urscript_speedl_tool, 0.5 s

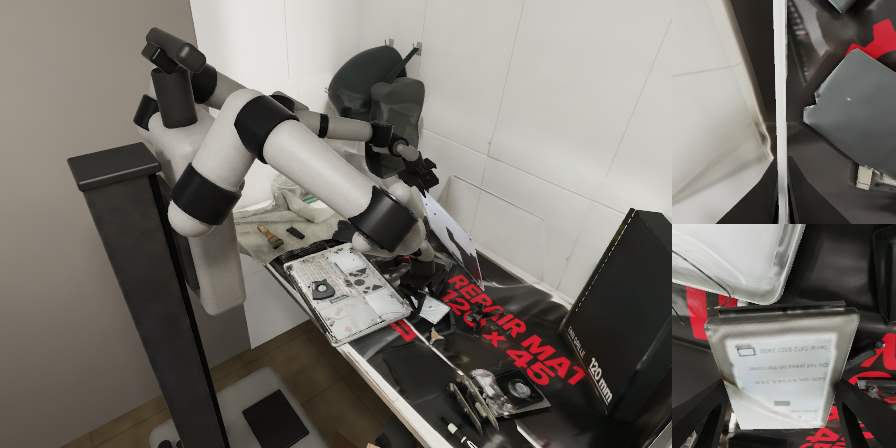R 220 731 728, 16 98 -13, 71 -3 71, 67. L 268 626 1076, 40 92 -1, -89 38 -26, 4. Camera 802, 0 56 83, 100 0 0

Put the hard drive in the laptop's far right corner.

speedl(in_tool([0.108, -0.017, -0.028, 0.07, 0.00, 0.34]), a=5) # right
rq_move(111) # right
speedl(in_tool([0.000, 0.000, 0.000, 0.00, 0.00, 0.00]), a=5) # left
rq_move(255) # left
